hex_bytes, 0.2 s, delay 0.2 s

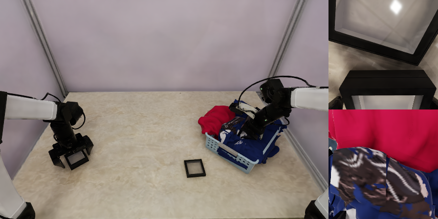R 313 559 540, -39 88 28, 56 -2 83, 73. L -348 633 457, 0 100 -2, 78 2 63, 91. Camera 648, 0 64 77, 100 0 0

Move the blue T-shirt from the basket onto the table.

8068077FB7F880080041B80080080080080080009F
